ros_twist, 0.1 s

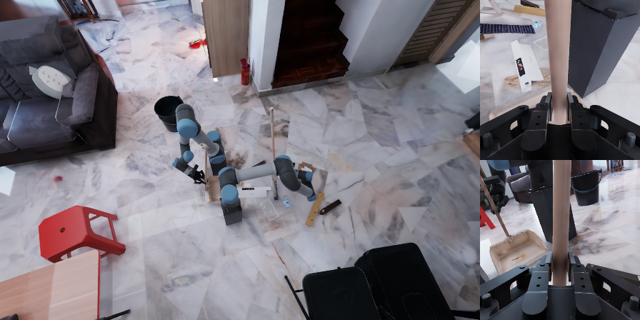R 449 -49 247, -79 57 -24, 62 74 -27, 18. L -146 7 264, 63 -51 -58, -58 -81 8, 17. Camera -92 -812 1918, 14 49 -86, 96 -28 0

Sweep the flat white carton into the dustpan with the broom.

right_twist: {linear: {x: -0.009, y: 0.004, z: -0.042}, angular: {x: 0.00, y: 0.00, z: 0.00}}
right_gripper: {position: 0.000}
left_twist: {linear: {x: 0.000, y: 0.000, z: -0.013}, angular: {x: 0.00, y: 0.00, z: 0.00}}
left_gripper: {position: 0.000}
